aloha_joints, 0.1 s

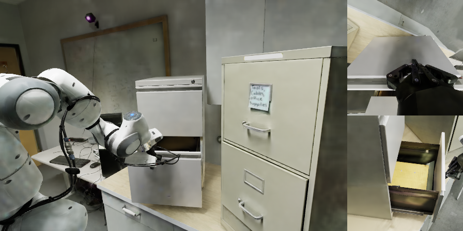R joints 21 -18 -18 -154 11 164 -28, 509 43 272, 45 18 -87, -35 94 1, 0. Camera -171 -562 739, 81 55 -23, 55 -83 -5
[0.364, -0.308, -0.311, -2.680, 0.188, 2.863, -0.481, 0.00]

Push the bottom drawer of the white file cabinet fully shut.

[0.442, -0.124, -0.334, -2.496, 0.279, 2.871, -0.519, 0.00]
